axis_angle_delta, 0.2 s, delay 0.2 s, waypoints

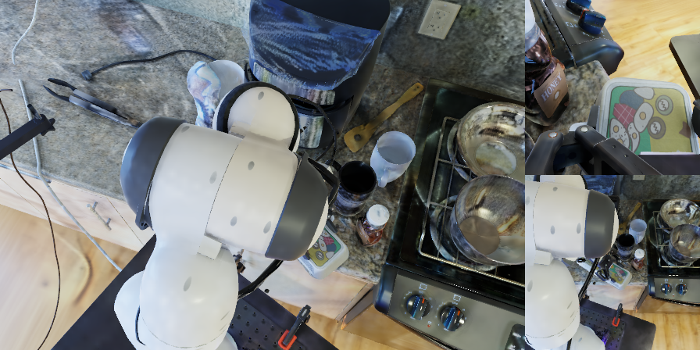R 335 -68 43, -15 -81 -57, -98 18 0, 84. Camera 9 -141 1040, 35 25 -90, 59 -81 0

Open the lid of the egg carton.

position: -1.1 0.2 1.2; rotation: -0.28 -0.96 0.00 12.2; gripper: 7.4
